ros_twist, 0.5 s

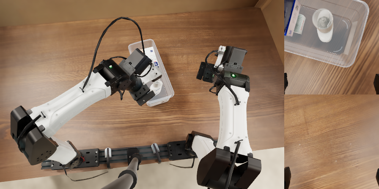R 279 -352 180, 54 -19 -82, -34 -94 0, 94. L 233 -62 189, 18 -35 -92, -88 -47 1, 94. Camera -39 -44 858, 35 -2 -94, -8 -100 -1

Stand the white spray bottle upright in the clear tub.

right_twist: {linear: {x: 0.000, y: 0.000, z: 0.000}, angular: {x: 0.00, y: 0.00, z: 0.00}}
right_gripper: {position: 0.095}
left_twist: {linear: {x: -0.002, y: -0.002, z: 0.000}, angular: {x: 0.00, y: 0.00, z: 0.00}}
left_gripper: {position: 0.094}
